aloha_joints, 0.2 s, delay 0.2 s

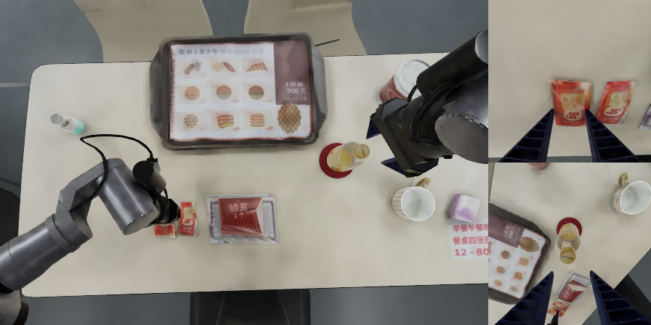R joints -60 -58 31 -97 -79 107 15, 385 -242 249, 1 0 -100, -87 -49 0, 51. L joints -34 50 -50 -103 60 87 36, 239 207 17, -17 -1 -98, 3 -100 0, 43. Camera 299 2 860, 10 0 -100, 0 -100 0
[-0.601, 0.866, -0.880, -1.791, 1.042, 1.526, 0.630, 0.42, -1.050, -1.016, 0.533, -1.698, -1.371, 1.871, 0.261, 0.50]

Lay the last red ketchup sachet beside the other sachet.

[-0.599, 0.865, -0.881, -1.788, 1.040, 1.524, 0.632, 0.39, -1.050, -1.016, 0.533, -1.698, -1.371, 1.871, 0.261, 0.50]
